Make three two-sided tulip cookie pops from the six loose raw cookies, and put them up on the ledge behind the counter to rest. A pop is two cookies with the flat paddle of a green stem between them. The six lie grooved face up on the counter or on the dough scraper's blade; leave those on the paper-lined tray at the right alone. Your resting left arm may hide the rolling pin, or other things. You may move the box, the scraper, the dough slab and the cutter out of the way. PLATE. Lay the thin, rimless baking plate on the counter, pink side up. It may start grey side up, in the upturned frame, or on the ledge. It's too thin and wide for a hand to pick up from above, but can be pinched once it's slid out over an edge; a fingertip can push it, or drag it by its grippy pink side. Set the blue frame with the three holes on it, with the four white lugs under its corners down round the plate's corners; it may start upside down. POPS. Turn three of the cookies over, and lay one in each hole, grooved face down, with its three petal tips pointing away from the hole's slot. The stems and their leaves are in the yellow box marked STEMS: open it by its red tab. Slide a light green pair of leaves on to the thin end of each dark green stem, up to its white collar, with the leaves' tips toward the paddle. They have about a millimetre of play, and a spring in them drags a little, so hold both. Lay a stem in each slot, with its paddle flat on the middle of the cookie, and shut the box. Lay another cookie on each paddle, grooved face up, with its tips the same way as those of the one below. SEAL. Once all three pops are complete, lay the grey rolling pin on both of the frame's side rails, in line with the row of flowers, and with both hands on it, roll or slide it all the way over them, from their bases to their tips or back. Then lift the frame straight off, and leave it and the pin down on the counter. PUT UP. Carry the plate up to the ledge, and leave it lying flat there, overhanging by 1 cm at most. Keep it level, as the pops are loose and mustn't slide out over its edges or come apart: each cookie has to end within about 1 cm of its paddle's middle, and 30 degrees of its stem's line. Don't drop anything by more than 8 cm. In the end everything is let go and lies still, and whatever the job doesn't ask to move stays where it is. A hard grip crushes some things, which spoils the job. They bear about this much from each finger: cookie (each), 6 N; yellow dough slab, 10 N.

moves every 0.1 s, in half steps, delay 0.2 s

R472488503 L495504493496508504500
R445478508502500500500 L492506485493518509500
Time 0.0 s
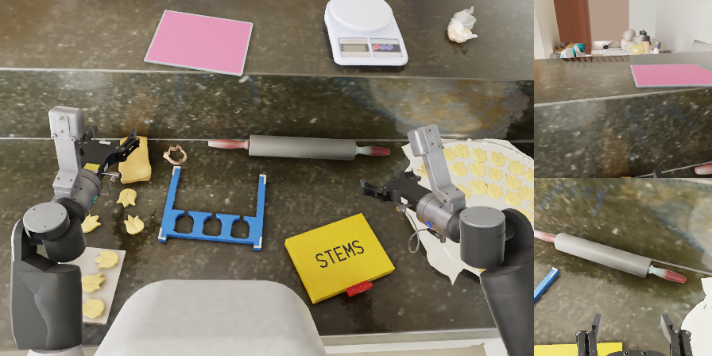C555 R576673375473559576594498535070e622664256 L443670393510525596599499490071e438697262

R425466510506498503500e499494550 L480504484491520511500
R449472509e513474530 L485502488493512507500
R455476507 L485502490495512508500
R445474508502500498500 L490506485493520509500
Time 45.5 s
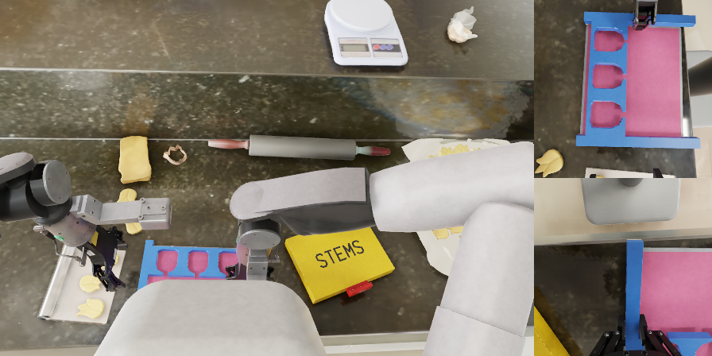C555 R512705328499600500400499500015e581597318 L454692331525597502506500400070e383614271

R502508502
R500508500
R500508500
R500510500
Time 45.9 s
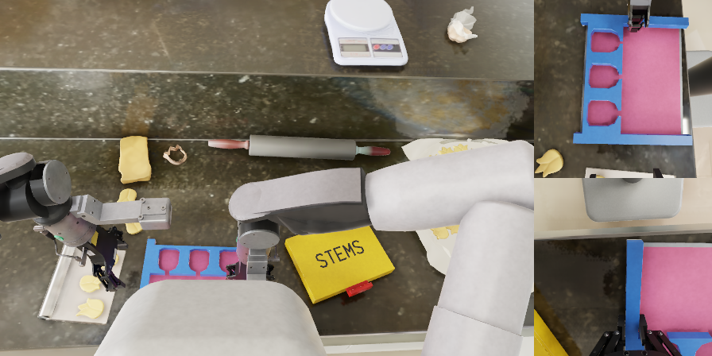C555 R513707329500600501400500500015e580598318 L454692331525597502506500400070e383614271

R500508502
R500504502
R502502500
R502502498
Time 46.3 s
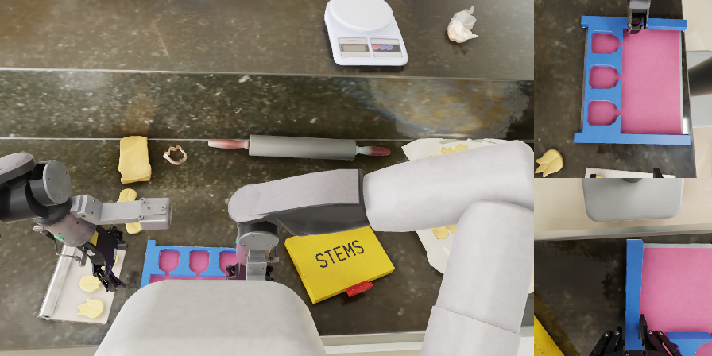C555 R512708329500600501400500500015e579598319 L454692331525597502506500400070e383614271

R500504496
R498502496e506510503
R500502498e506510503
hold
hold
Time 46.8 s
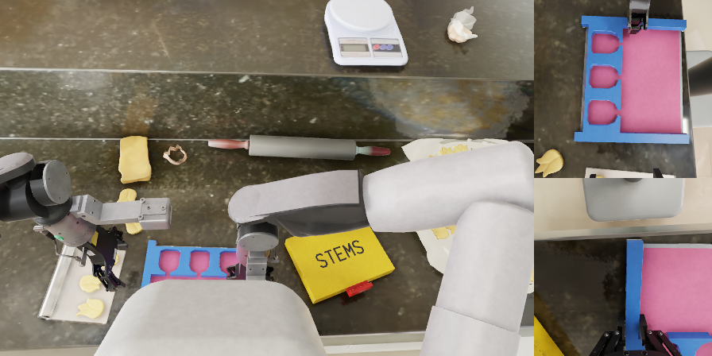C555 R513708329500600502400500500015e579599319 L454692331525597502506500400070e383614271

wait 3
R500500500500500500514
R500500500500500500508
R500500500500500500506
hold
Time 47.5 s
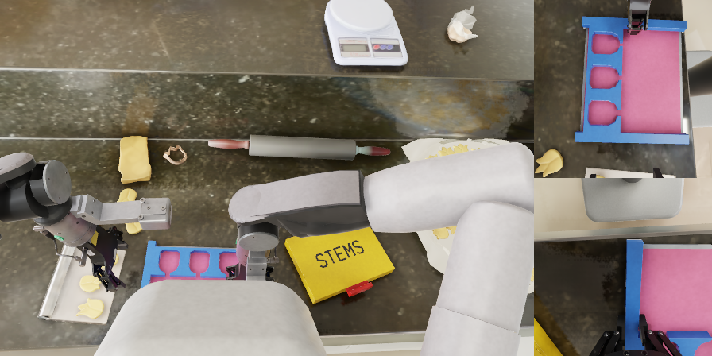C555 R512708329500600501400500500019e580599319 L454692331525597502506500400070e383614271

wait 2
R500470500
R500440500
R497452506
R497482506
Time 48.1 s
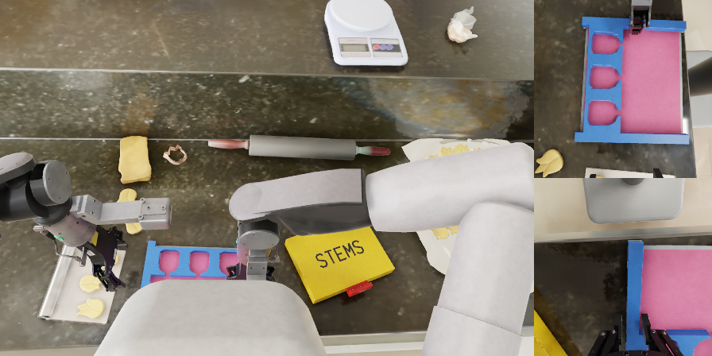C555 R513705328501600500400501500022e580599318 L454692331525597502506500400070e383614271

hold
hold
L493506529500502504487
L486512557499506508487
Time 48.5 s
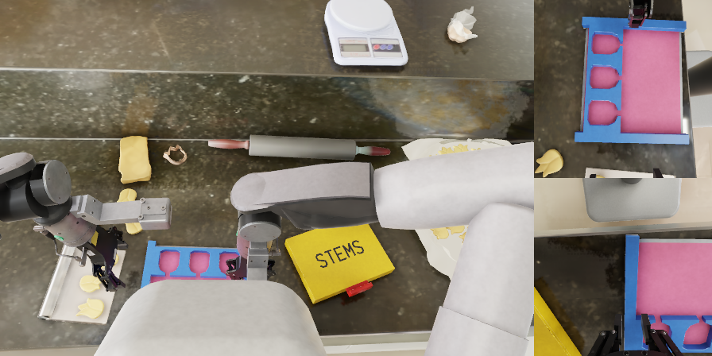C555 R512701329500600501400500500022e582596317 L454692331525597502506500400070e383614272

L483514563499504510491
L483514561499504510500
L483516567501504512500
L483514563501504510500
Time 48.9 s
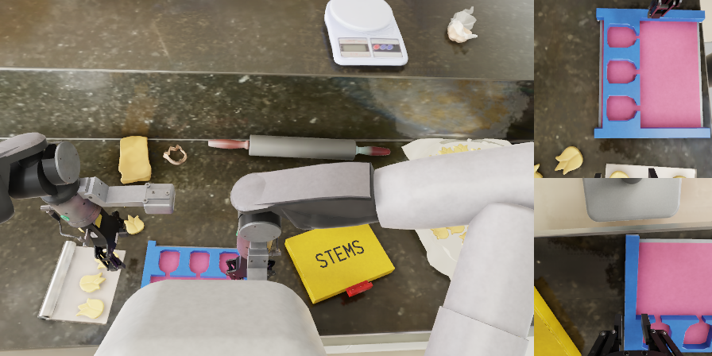C555 R512701329500600501400500500022e582596317 L452694341521598501503500400058e387611279

L483514561499504510500
L481516566499504512500
L483516561499504512500
L483516561499504510500
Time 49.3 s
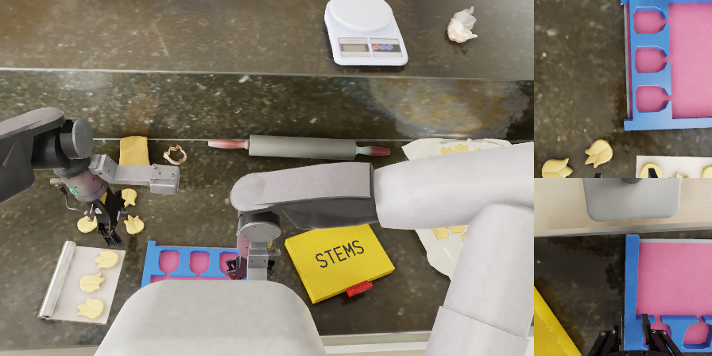C555 R512701329500600501400500500022e582596317 L449696354514599501500501400058e393609289

L481516562501504510500
L481514560501502510500e546488541
L488510535499500506500e533484528
L487506531501500506500
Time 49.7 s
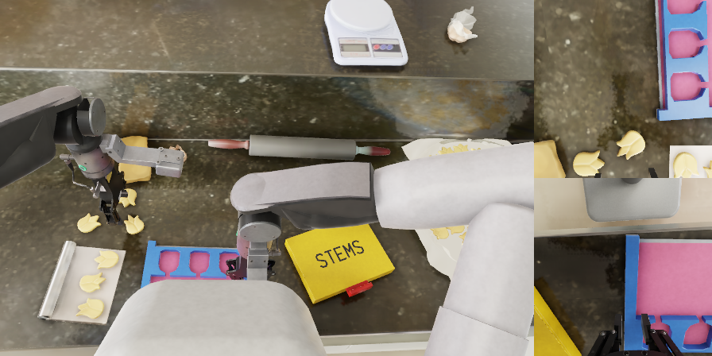C555 R512701329500600501400500500022e582596317 L447698366508600500496500400058e401608298

L489506531499502506500
L491508529499502506500
L491508523
L492508517500502504500
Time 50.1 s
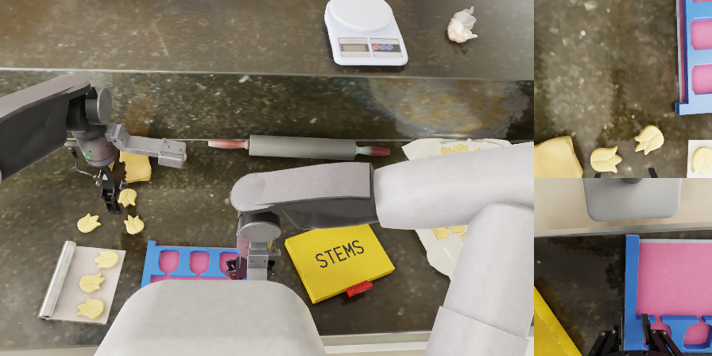C555 R512701329500600501400500500022e582596317 L445699372504600500495500400058e407606303

L492506515
L492506515
L492506515500500504500
L492506515e519496512
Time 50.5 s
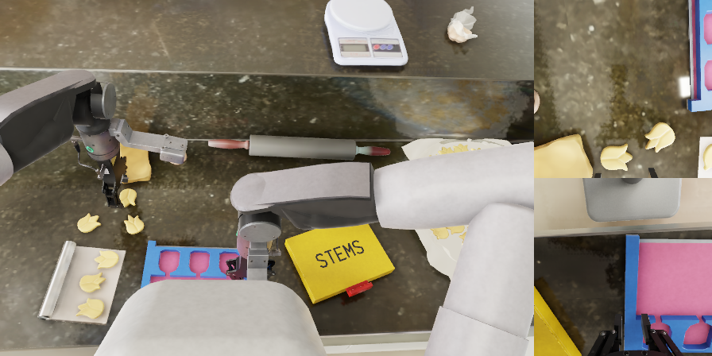C555 R512701329500600501400500500022e582596317 L444700376502600500494500400058e410607306

L495506510
L493502507
L496500504
hold
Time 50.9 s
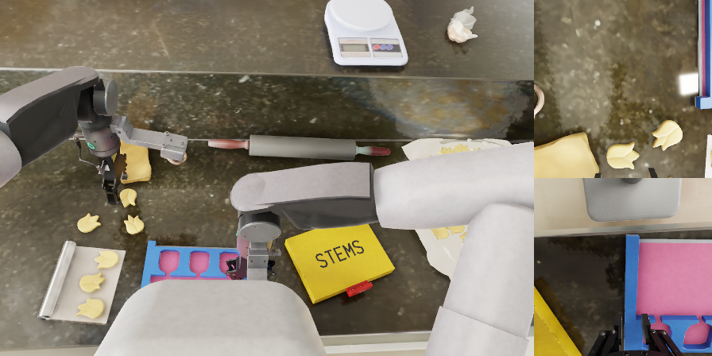C555 R512701329500600501400500500022e582596317 L444701378501600499494499400058e412607307

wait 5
L502506500
L506512499
L506510499
L506510497
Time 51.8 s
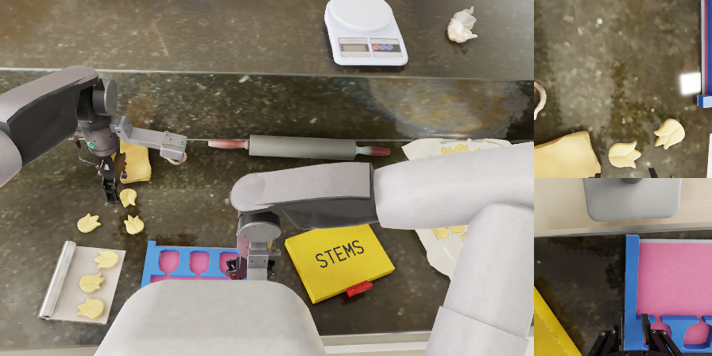C555 R512701329500600501400500500022e582596317 L443701379500600500494500400058e413607308

L508512499
L506512497
L508512497
L508512499
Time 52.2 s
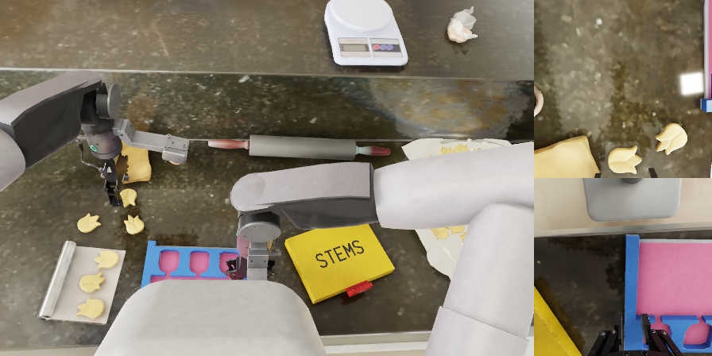C555 R512701329500600501400500500022e582596317 L444703378500600500494500400058e413608308

L508510499
L508510499
L508512499502498500500
L506510499
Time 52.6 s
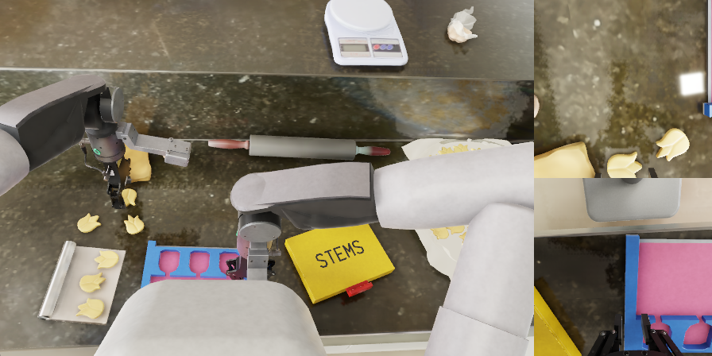C555 R512701329500600501400500500022e582596317 L445705378500600500494500400058e413609309

L504512496
L502514498
L502514498
L502510498
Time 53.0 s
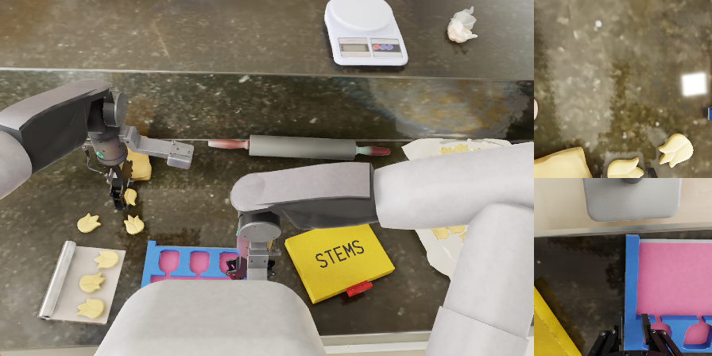C555 R512701329500600501400500500022e582596317 L446707378500600501495501400057e414610309

L502506500
L502508500
L502508500
L502508498
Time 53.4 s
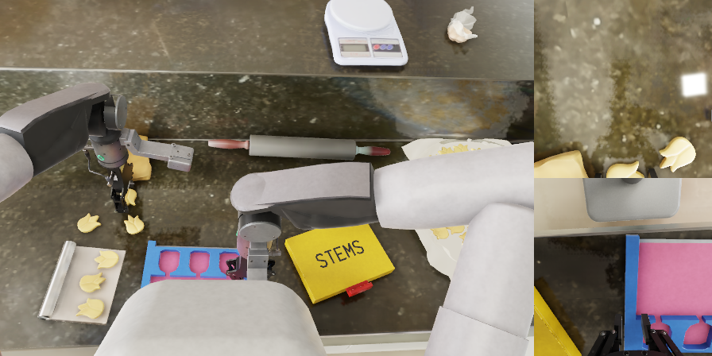C555 R512701329500600501400500500022e582596317 L446709378500600501495501400057e414611309

L500500500
hold
hold
hold
hold
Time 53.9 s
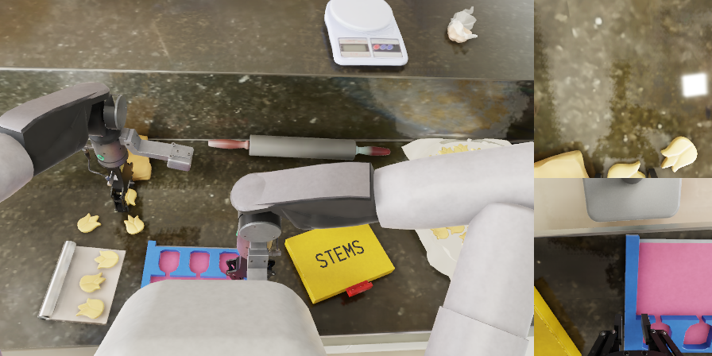C555 R512701329500600501400500500022e582596317 L446709378500600501495501400057e414611309

L500502498500500500483
L500502500500500500483
L500500500500500500489
hold
hold
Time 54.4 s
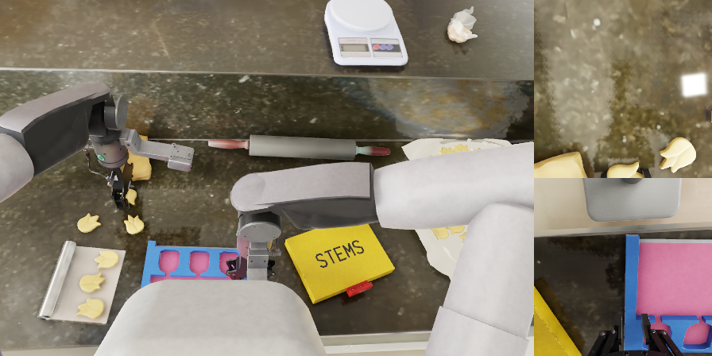C555 R512701329500600501400500500022e582596317 L446709378500600500495501400043e414611309

hold
L500496500
L500494500
L500466500
L500442500
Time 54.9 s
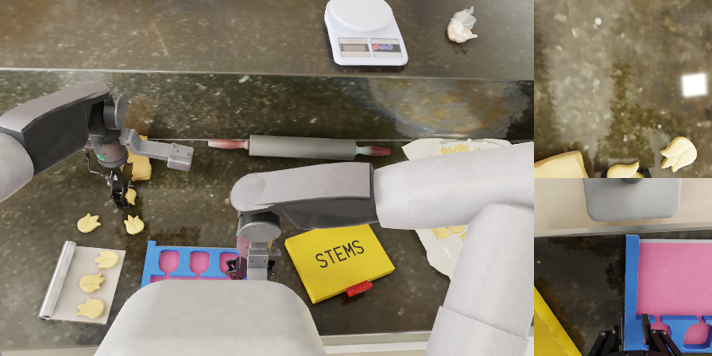C555 R512701329500600501400500500022e582596317 L446709378500600501495501400043e414610309

L500454504
L502482504
hold
hold
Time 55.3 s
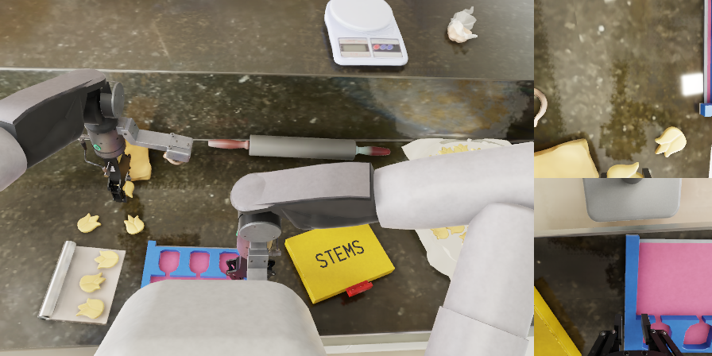C555 R512701329500600501400500500022e582596317 L446702378500600501495501400043e413607308

R495492508491508509523 L513492493509508491500
R491486513482518518523 L525486489518516482500
R489484523477524524516 L530480485522520478500
R490484521477522524500 L530478483522522478500
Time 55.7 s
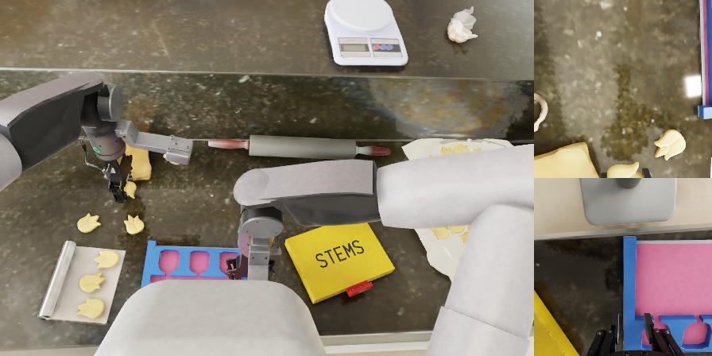C555 R512700329496600497400496504036e584597316 L448701378504600505491505401043e410607306

R489484523478522522500 L532478483521522476500
R488484521478524522500 L530480485521520476500
R489484523478524522500 L530480485522520478500
R490484521477522524500 L530480483522520478500
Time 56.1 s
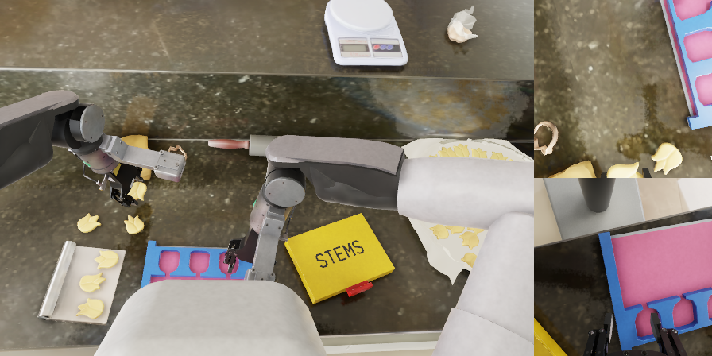C555 R509697332479596482404483521045e591602315 L454698375522596518479523405043e399608297

R489484523477522524500 L530480483522520478500
R490484521478524522500 L528482485522520478500
R492486521478524522500 L530484483521520476500e468532462
R492486521478522522500 L530484483521520476500e472534465
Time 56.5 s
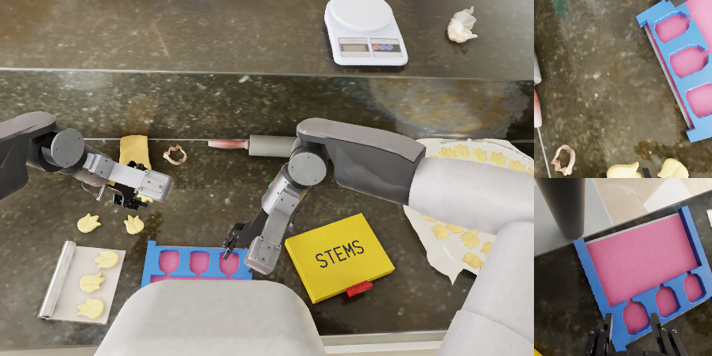C555 R507693336461587472412473539045e596607315 L460694372540587529470542414043e392611288

R491486523478522522500 L530484483520520478500
R490484521478522522500 L528484483520520478500
R492486521476522522500 L528482483520520478500
R492486521476522522500 L528484483520520478500
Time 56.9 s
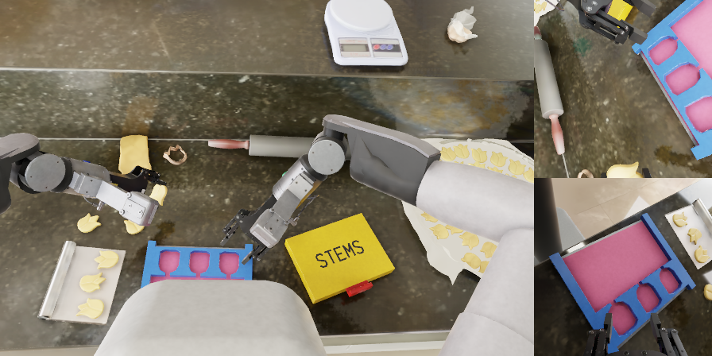C555 R504689340443575466424468557045e599613314 L467690369558574534466560427043e387616282

R494488521478522522500 L530484483522520478500
R494486519478522522500 L528486485520520478500
R492486519478522522500 L526486485520520478500
R492486521478522522500 L526486487520520478500
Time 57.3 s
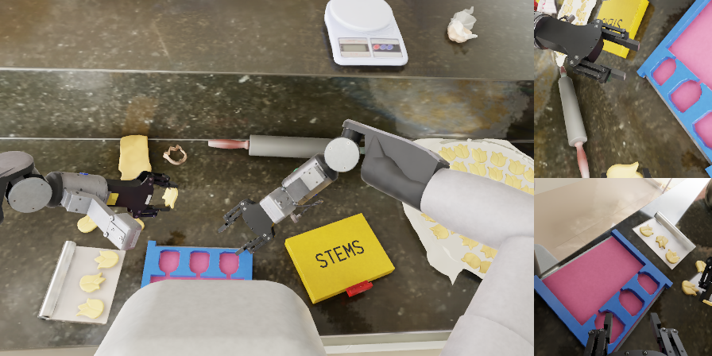C555 R502686343427559465439469573045e602618314 L473686366574558535467576444043e385620279

R492486521478522522500 L526486485520520478500
R494486521478522522500 L528488485520520480500
R494486519478522522500 L530488485520520480500
R494488519478522522500 L530486485520520478500
